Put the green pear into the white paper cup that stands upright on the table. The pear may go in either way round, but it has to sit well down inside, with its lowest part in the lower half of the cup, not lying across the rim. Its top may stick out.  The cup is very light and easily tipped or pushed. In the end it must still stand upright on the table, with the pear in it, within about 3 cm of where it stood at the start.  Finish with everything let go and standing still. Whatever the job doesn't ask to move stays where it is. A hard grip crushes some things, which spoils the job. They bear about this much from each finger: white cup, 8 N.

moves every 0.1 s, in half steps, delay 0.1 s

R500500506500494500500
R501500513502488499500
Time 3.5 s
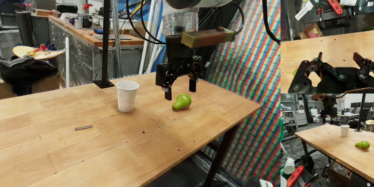C526 R534557365520597488416511447085e592458282

R502502530503472497500
R503504547506458493500
R504508568507440490500
R499512583508426486500
R496518595507416481500
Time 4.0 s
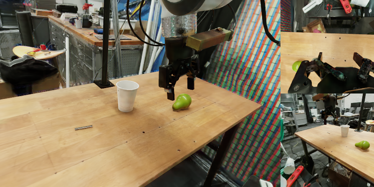C526 R535558370525597495429514431085e591458284

R495522598505412476500
R495526600502412471500
R493528600500412469500
R493532600497414466500
R493534598496414463500
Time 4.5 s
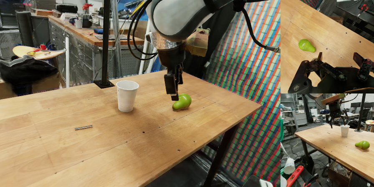C526 R537564387538591516483524405085e585459292

R494538596493416459500
R492540593492418456500
R494544588490422454500
R494548586489424451500
R494546573488434455500
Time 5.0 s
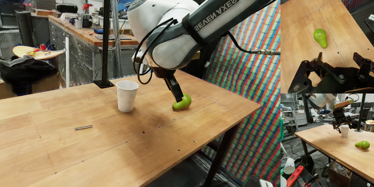C526 R539572400549581533532518407085e578461301

R495542563489442459500
R492530550490458468500
R491518539494468477500
R489506530496480486500
R489498524498488493500
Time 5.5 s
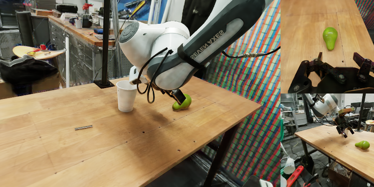C526 R540580408555572543561501421085e573465308

R488492520499492496500
R489492518501494498500
R491492518
R491492516
R492494514
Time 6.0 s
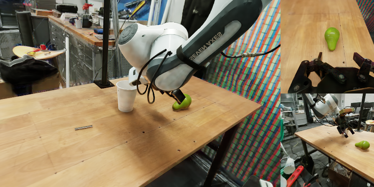C526 R540580409555571544563500422085e572465309

R495498509
R498500506
hold
hold
hold
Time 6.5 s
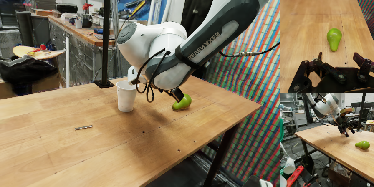C526 R539579411555571545564500423085e572466309

hold
hold
R501508502500500500477
R505516505500500500477
R517534515500502500480
R525548524500506500489
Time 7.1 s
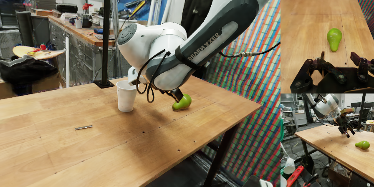C526 R539580411555571545564499423069e571466310

R521542521502506501500
R523542523503506503500
R521540522503506503500
R521536521503506503500
R518530518503506503500
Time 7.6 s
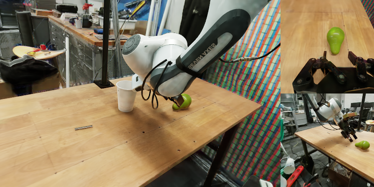C526 R543587415556570544563498423062e570468314

R516526517503506503500
R513522514503506505500
R511520512503506505500
R511518512505504505500
R510516509505504504500
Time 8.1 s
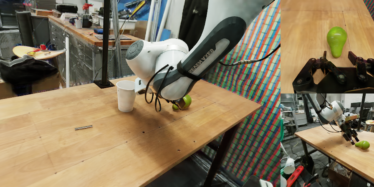C526 R546591417556571543562497422062e569470317

R510516509503504503500
R510518507503504503500
R509514507503504503500
R507510506503504505500
R503508503503506505500
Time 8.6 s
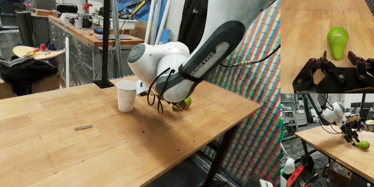C526 R548593418556570543563497422062e569471318

R501504502503506505500
R502504501503504503500
R502506501503504503500
R500506500503504503500
R500504500
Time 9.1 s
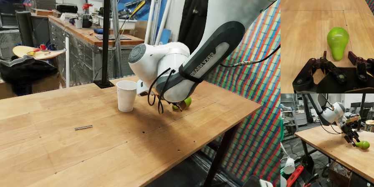C526 R548594419556571543562499421062e569471319

hold
hold
hold
hold
hold
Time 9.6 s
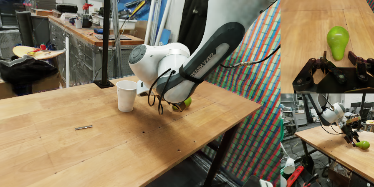C526 R548594419556571543561500421062e569471319

hold
hold
R501498498500500500460
R501498498500500500460
R501498498500500500460
R501498498500500500460
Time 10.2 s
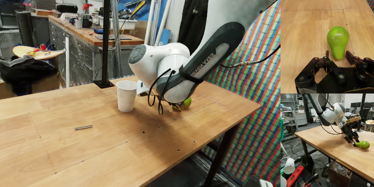C526 R548594419556571543561500421046e569471319

R501498498500500500460
R501500498500500500463
R501500498500500500463
R501500498500500500463
hold
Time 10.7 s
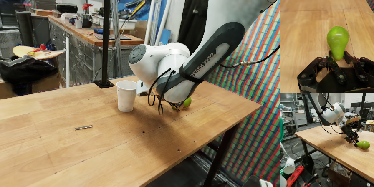C526 R548594419556571543561500421037e569471319

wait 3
R501490498498500506490
R499478498497502512490
R491452495493504525490
R486426492490506537490
R469394485483506553490
R454370479480506565490
R435362473477506575490
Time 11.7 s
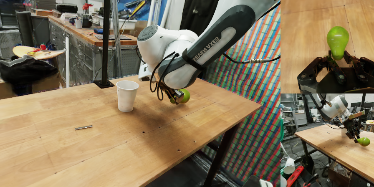C526 R544585420542582538556509418037e574467314

R419362469475506580490
R403376467474508584490
R394390470472508584490
R386404476470510583490
R382414483468510584490
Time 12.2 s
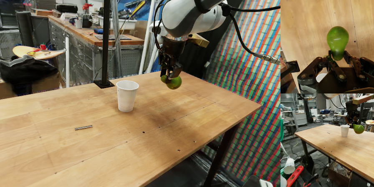C526 R528561415496598521539521410037e584461302

R382426485462508583490
R381432487460506582490
R380444491458506582490
R380456497458506582490
R391472504463502573490
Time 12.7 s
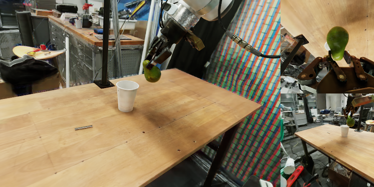C526 R507549411447585501519513403037e584461303

R404482508468500564490
R424486512476498549490
R438488512483498539490
R457486511492496527490
R470482510499496518490
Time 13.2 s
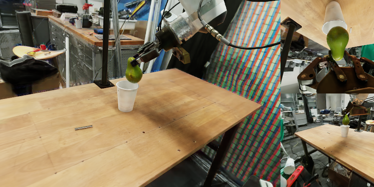C526 R493548410422562489513498401037e582464311

R481480509503494513490
R483480508503494511490
R485482508504494509490
R485484508504496509490
R490490507502496507490
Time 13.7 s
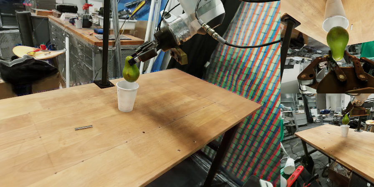C526 R492547410420559489514499401037e582465312

R492494506
R497500503
hold
hold
hold
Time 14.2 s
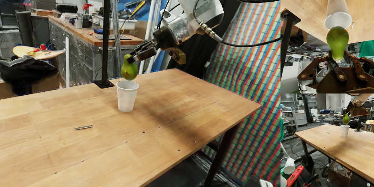C526 R491546411419558488515500401037e581465314

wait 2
R497510495
R496522493
R496550491
R496574491
R500588494
R501588496
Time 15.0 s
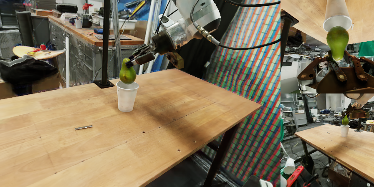C526 R490551410419557486516499401037e581466316

R502566499
R504554499
R504544499
R504542499503504497490
R505534497
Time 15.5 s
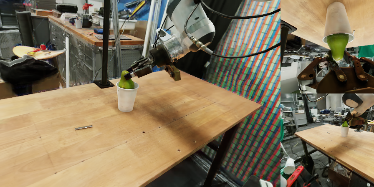C526 R489562410419557486517499401037e579469320

R505532497
R505530497503504497490
R505530497503504497490
R505530497503504497490
R505526497503504497490
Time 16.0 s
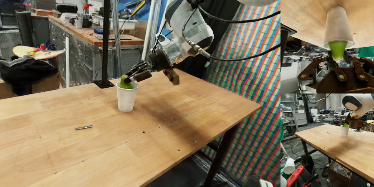C526 R489566410419556486516499401037e578470322

R505526497503504497490
R505526497503504497490
R507522496504504495490
R507518496504504495490
R507514496504504495490
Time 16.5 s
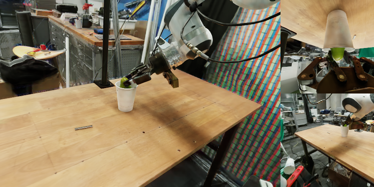C526 R489569410418556486516499401037e578471323

R505512495
R505512495
R505510495
R506508493
R504504493
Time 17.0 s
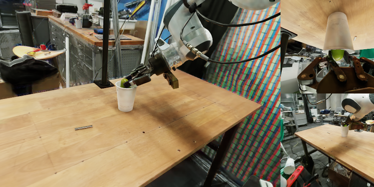C526 R489570411419557487515499401037e578471323

R504498495
R502494494
R501492496
R501494498
hold
